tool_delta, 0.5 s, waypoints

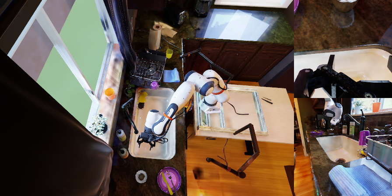R -16 1347 240, -20 70 -68, -97 -7 22, 88. Camera 1428, 0 89 47, 100 0 0

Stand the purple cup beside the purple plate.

R400483332500421481501
